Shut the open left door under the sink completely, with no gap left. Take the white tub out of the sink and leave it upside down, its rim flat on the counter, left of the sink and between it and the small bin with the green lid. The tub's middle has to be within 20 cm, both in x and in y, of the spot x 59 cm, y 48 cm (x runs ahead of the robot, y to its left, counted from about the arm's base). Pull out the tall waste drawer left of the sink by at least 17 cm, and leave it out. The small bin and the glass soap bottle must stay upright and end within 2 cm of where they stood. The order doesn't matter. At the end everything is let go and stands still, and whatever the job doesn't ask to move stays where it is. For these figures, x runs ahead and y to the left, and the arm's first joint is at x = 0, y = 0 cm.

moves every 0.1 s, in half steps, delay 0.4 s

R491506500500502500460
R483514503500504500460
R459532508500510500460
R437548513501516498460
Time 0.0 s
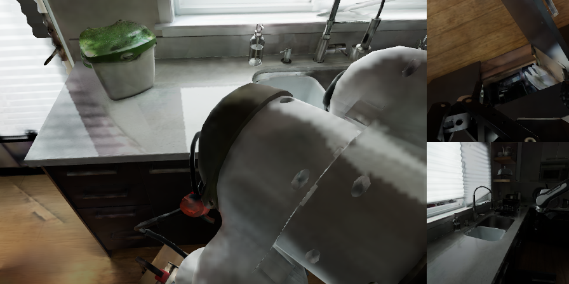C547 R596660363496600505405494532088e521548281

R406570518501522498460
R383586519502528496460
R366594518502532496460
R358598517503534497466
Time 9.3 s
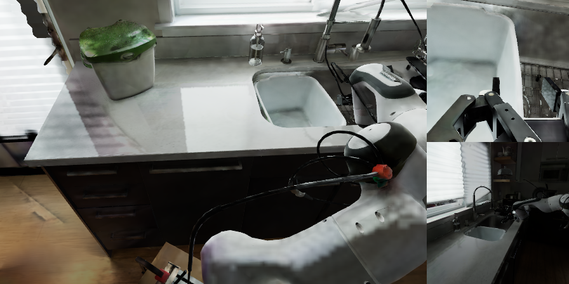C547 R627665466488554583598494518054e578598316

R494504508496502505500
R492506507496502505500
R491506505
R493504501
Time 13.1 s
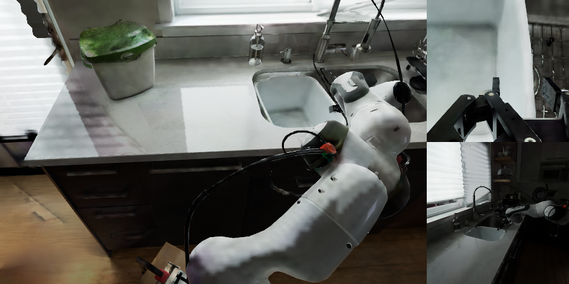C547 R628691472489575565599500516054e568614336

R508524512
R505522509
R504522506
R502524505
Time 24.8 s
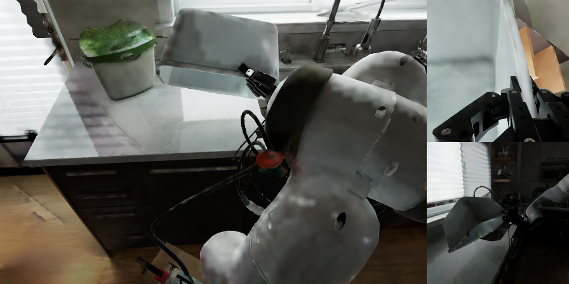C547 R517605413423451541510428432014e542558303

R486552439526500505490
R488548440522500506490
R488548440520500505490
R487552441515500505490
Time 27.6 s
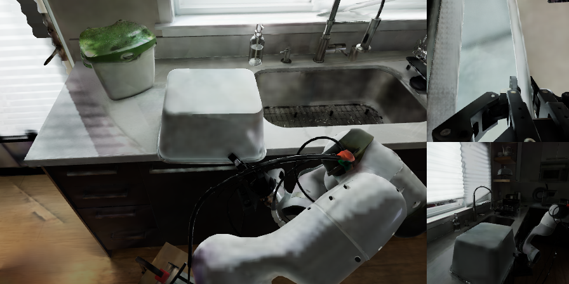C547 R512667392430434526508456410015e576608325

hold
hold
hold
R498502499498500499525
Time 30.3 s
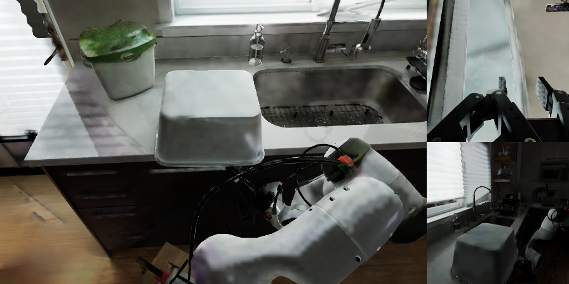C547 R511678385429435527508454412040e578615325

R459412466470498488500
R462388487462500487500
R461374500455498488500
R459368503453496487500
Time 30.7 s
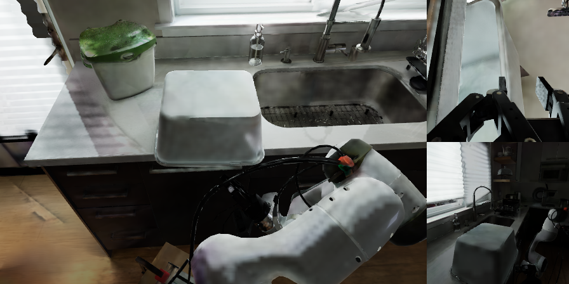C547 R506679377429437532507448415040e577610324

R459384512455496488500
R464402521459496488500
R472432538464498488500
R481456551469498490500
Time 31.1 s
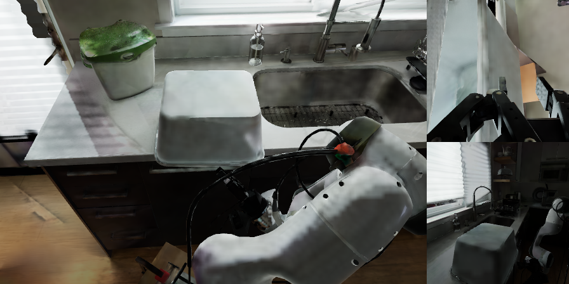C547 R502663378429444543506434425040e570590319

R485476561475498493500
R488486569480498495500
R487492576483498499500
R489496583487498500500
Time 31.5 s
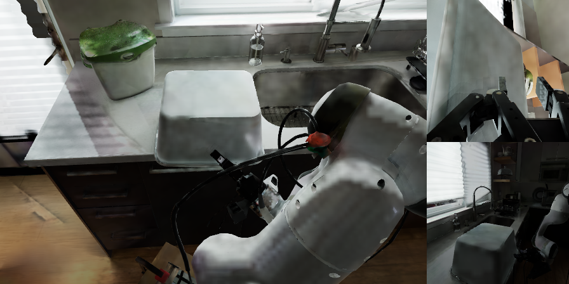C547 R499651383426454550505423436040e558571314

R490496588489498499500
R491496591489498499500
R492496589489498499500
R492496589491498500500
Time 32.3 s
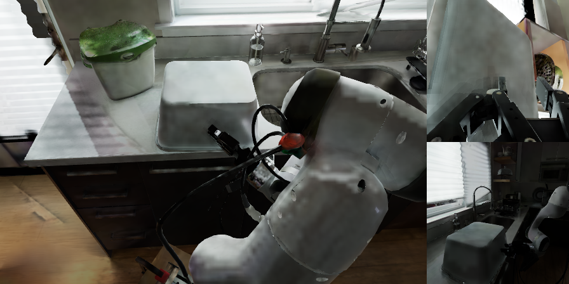C547 R496648404425464555502415448040e548565314

R499508522
R498508519
R499508517
R499508517
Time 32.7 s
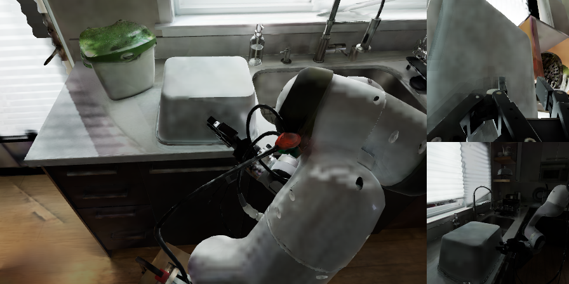C547 R496646409424466555502414449040e547565315

R497508516
R499506513
R498504508
hold
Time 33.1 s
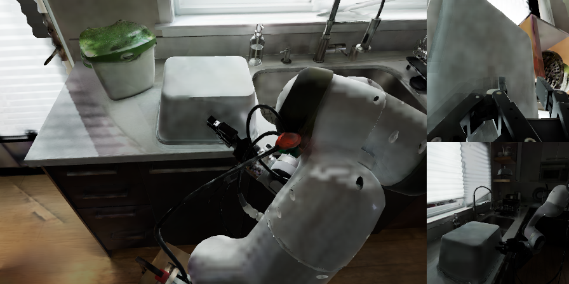C547 R496647410425466556502413450040e547565316

hold
hold
hold
hold
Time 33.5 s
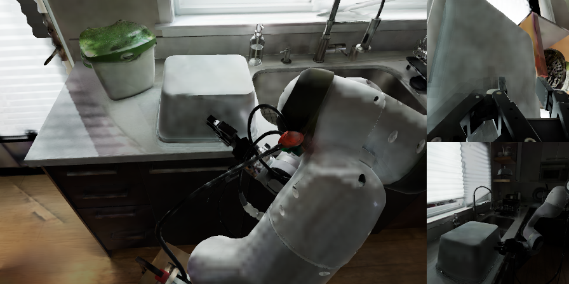C547 R496648412425465556503413451040e548566317

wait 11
R504502486
R506504477501498498500
R516514450501496498500
R524524423502494496500
R531534400502492496500
R536538387503490497500
R537558390506488496500
R538578398508488497500
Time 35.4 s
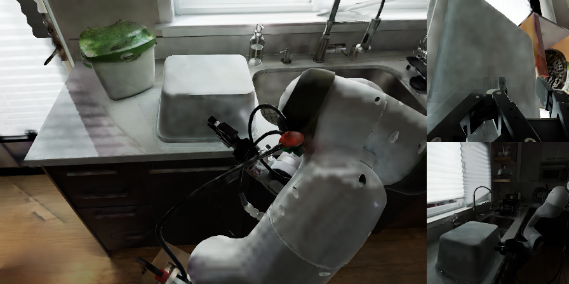C547 R497650409424467556502412452040e549566316

R538610421508486497500
R536638440509484500500
R535660463509482500500
R532678479509482500500
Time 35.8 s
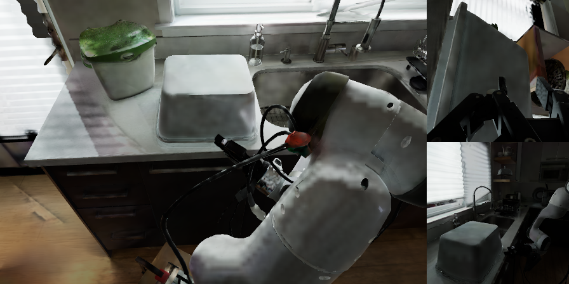C547 R502657397421472554500411453040e552568314

R525674489508482502500
R518664490508482502500
R510640493509484500500
R506618496509484500500
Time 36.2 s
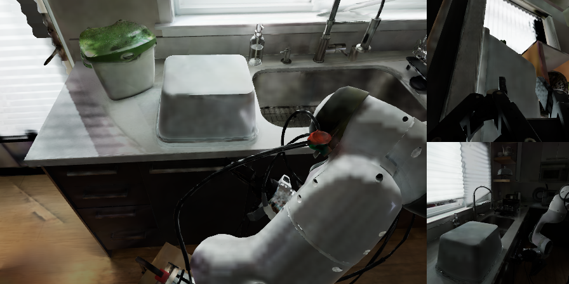C547 R509674388416475549499411454040e562578317

R503582508507486499500
R499556517507488499500
R495528526506488501500
R490508531504488500500
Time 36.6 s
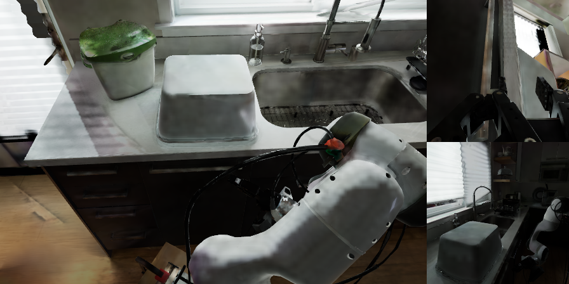C547 R513696389414476544501412453040e572597324

R487494534504490502500
R485486537501492503500
R485484537501494503500
R489482539
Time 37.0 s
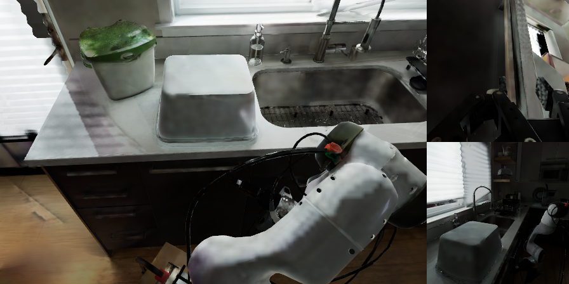C547 R515701394412476541500413451040e573604328

R489486533
R491490524
R490498513
R492504503
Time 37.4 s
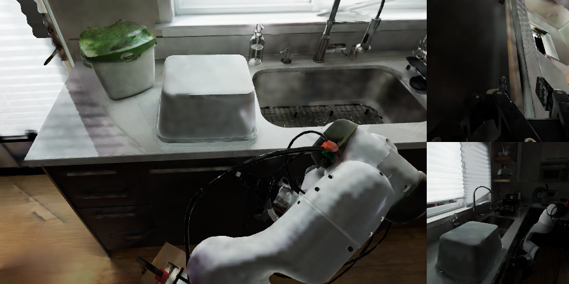C547 R514697401411476539502414450040e571604329

R492508498
R491510496
R491510496
R491510496
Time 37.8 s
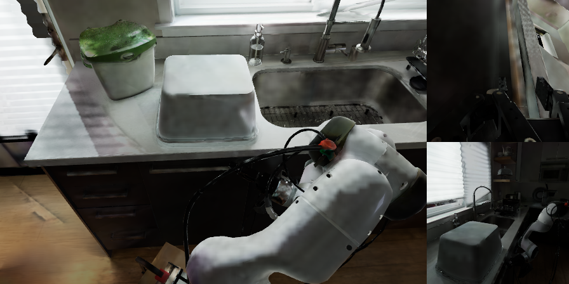C547 R514695404411476538502414450040e570603330

R491508496
R494508495
R495508496
R499506497
R502504496
R503502499
hold
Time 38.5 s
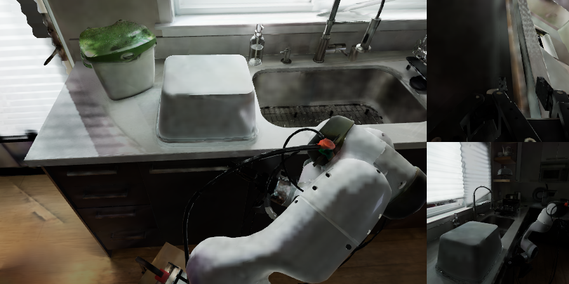C547 R512695404411476538503413450040e570603330

hold
hold
hold
R500498500502500501460
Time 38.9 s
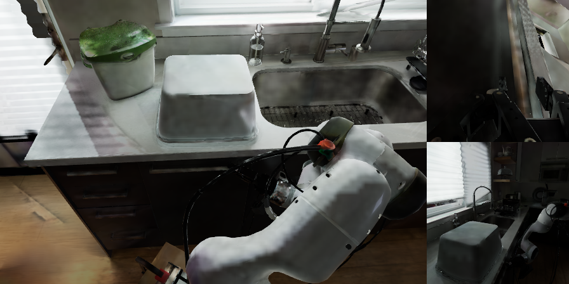C547 R512696404411475538503413451040e570604331

R500498500502500501460
R500498500502500501463
R500498500502500501474
R501498498502500501484
R501496498502500501486
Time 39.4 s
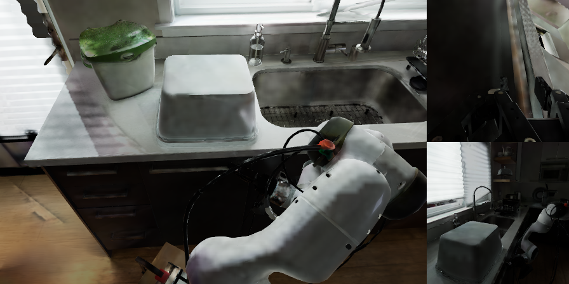C547 R512696404411475538503413451027e570604331

R501496498502500501486
R501496498502500501486
R501496498
R501496498
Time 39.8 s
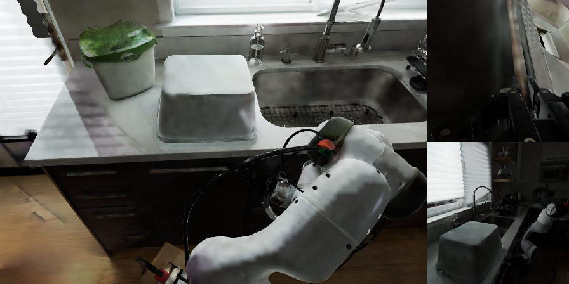C547 R512696404411476538503413451015e570604331

R501496498
R501496498
R501496487
R502496477
R504496447
R506496415
R508496382
R508496357
R511496338
R510496329495496498490
R510496329495494498490
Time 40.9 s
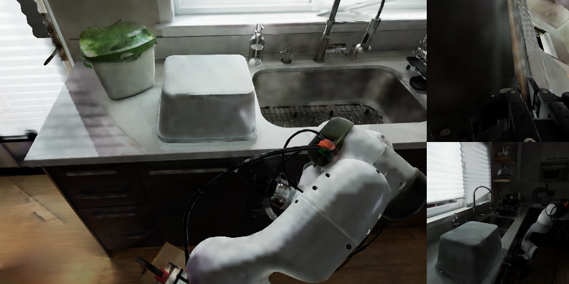C547 R513696402412474539503414449015e570604330

R509496332495494498490
R509496341495494498490
R508496348495494496490
R507496365495494496490
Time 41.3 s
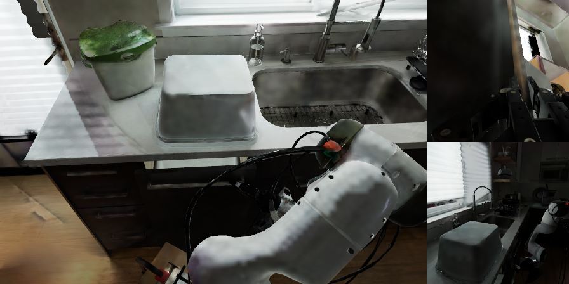C547 R514696382412473540503415448015e573601325

R505496379495494496490
R503496407495494496490
R502496428495494496490
R499496453495494496490
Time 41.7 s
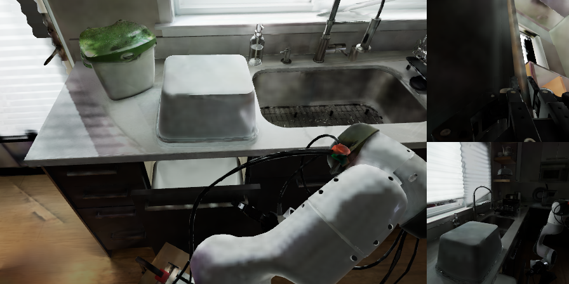C547 R515696365412472540503415448015e576598320

R499494469495494496490
R499494478495494496490
R499494478495494496490
R499494478495494496490
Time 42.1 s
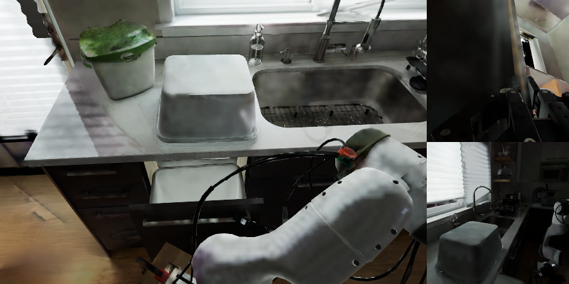C547 R516696354413472540503415448015e578598317

R499494478495494496490
R499494478495494496490
R499494478495494496490
R499494478495494496530
R499494478495494496530
R499494478495494496529
R498496479495494496519
R498498486495496496510
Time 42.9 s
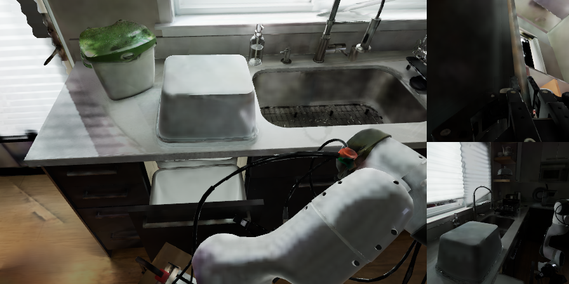C547 R516696353413472540503415448015e578597316

R497502492495496498500
R495506498495496498500
R496506500
R497506503
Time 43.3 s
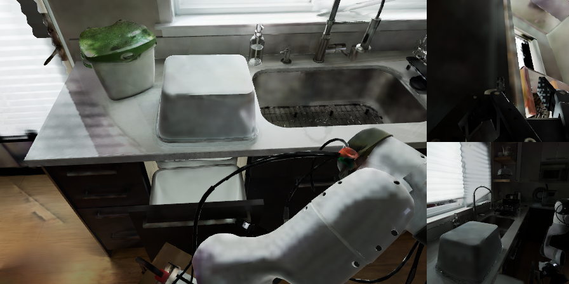C547 R516695351412473539503415448045e578596315

R496504505
R496502505
R498502504
R508506497
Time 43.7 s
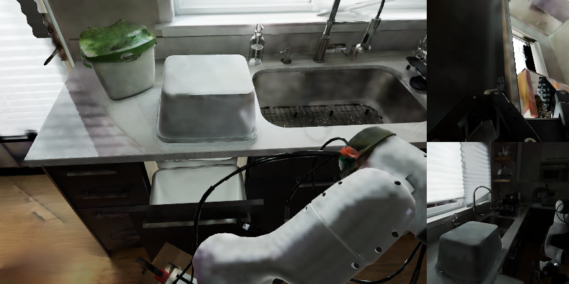C547 R516695350411475539503413450045e577595314

R519508491
R544518476
R565526464
R589524459
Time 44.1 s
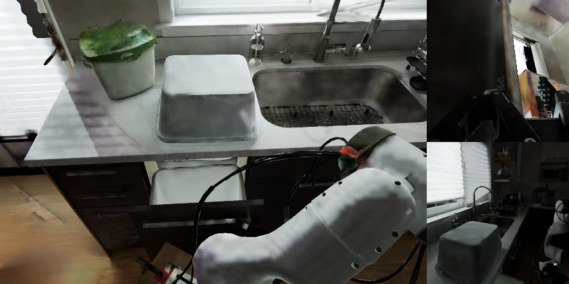C547 R515696350411475538503413450045e577595314

R604518460500504504500
R618502468501504507500
R627488477503504508500
R617482485503502508500
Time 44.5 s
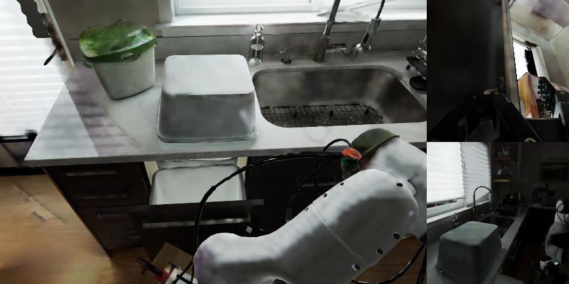C547 R521698346410478537501413451045e579595312

R603480490503500508500
R574484492503498508500
R551488495503498508500
R528494495503498508500
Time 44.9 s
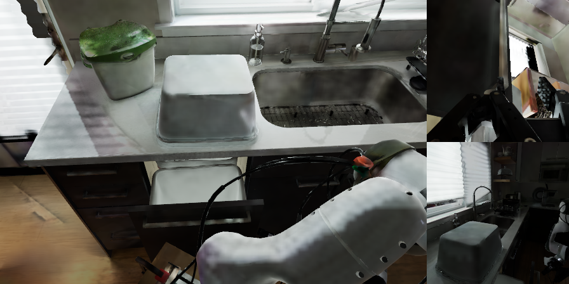C547 R538697342411478539500413451045e582596307

R516498494503498508500
R510502493503500508500
R507502494503500508500
R507502494503500508500
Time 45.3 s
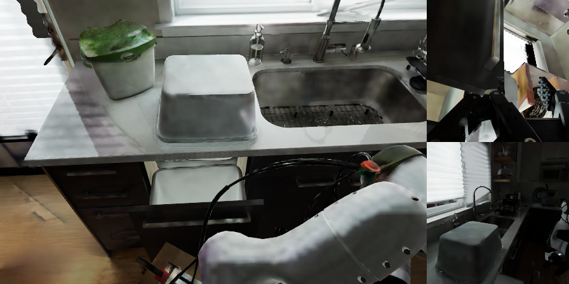C547 R547695342411478539500413451045e583596304

R507502494503500508500
R507502494
R506504496
R503502499
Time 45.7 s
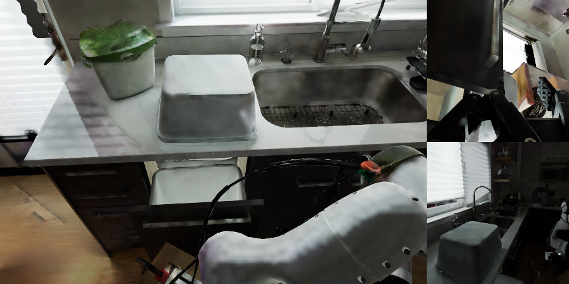C547 R548694342411478539501413451045e583596304

hold
hold
hold
hold
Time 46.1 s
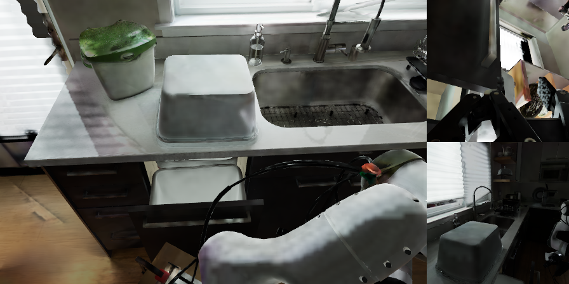C547 R549695341411475539503413451045e584599304

hold
hold
hold
hold
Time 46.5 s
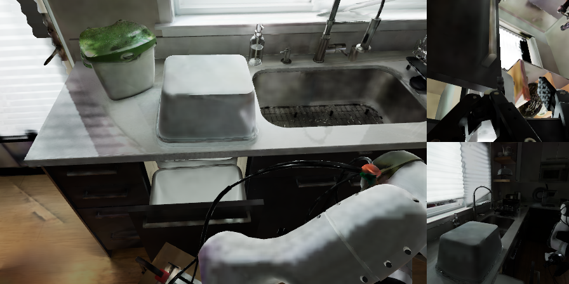C547 R549695341411474539504413451045e584600305

hold
hold
hold
hold
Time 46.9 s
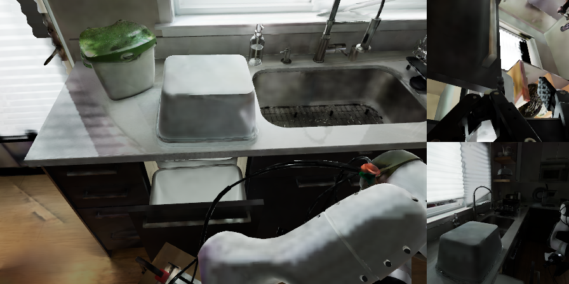C547 R549695342411474538504413450045e584599305

hold
hold
hold
hold
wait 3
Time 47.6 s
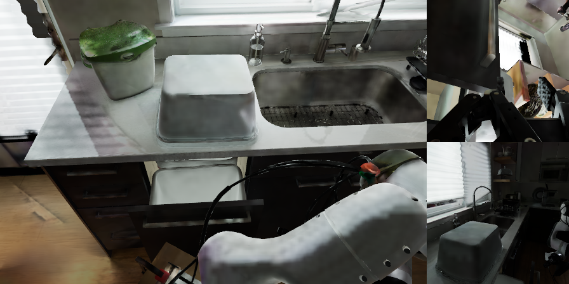C547 R548694341411474538504413450045e584599305

done
